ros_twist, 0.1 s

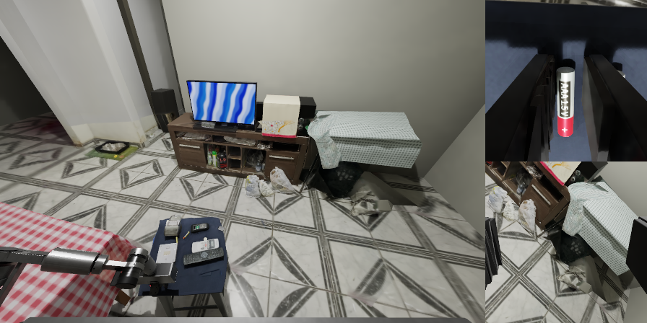R 350 -514 763, 88 1 -47, 31 -77 57, 72. L 348 343 -4, 6 5 -100, -5 100 4, 15. Base. Camera 80 1 822, 81 1 -58, 0 -100 -1

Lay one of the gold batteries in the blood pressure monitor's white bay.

right_twist: {linear: {x: 0.000, y: 0.000, z: 0.000}, angular: {x: 0.00, y: 0.00, z: 0.00}}
right_gripper: {position: 0.072}
left_twist: {linear: {x: 0.014, y: -0.004, z: 0.028}, angular: {x: -0.02, y: 0.00, z: 0.00}}
left_gripper: {position: 0.016}
cmd_vel: {linear: {x: 0.000, y: 0.000}, angular: {z: 0.00}}
